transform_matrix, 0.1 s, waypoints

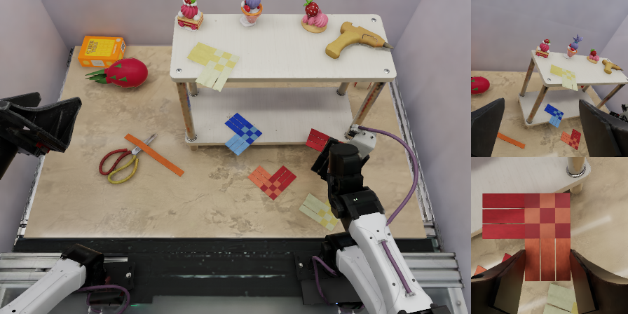R 243 -318 125, 80 -26 -54, -42 -89 -19, 52. L 176 222 521, 93 -36 9, -37 -86 34, 86. Camera -159 -32 956, 46 -4 -89, -6 -100 1
right matrix: 0.429 -0.416 0.802 0.243 -0.380 -0.888 -0.258 -0.318 0.820 -0.194 -0.539 0.125; gripper: 0.052
left matrix: 0.042 -0.373 0.927 0.176 0.349 -0.864 -0.364 0.222 0.936 0.338 0.094 0.521; gripper: 0.086

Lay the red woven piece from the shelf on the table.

right matrix: 0.387 -0.613 0.689 0.207 -0.514 -0.764 -0.390 -0.346 0.766 -0.203 -0.610 0.105; gripper: 0.042
left matrix: 0.041 -0.374 0.926 0.176 0.349 -0.863 -0.364 0.222 0.936 0.338 0.095 0.522
